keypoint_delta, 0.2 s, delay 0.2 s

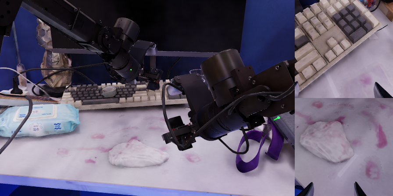R 70 293 531, -41 62 66, 85 0 53, 44. L -6 292 837, 43 66 61, 81 1 -59, 80. Camera 400, 0 37 93, 100 0 0

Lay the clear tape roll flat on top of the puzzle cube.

R500500500504500503496500498 L407506526480486545468487507
